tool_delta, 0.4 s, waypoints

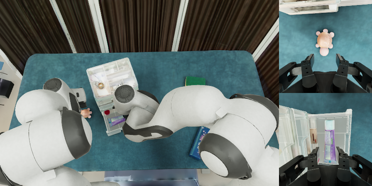R -95 1012 417, -8 98 19, 30 21 -93, 38. L -347 1037 436, -3 99 10, 29 11 -95, 50. Camera 1129, -2 89 46, 100 2 0

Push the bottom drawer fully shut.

R508513495496502498501 L500499502499500501499
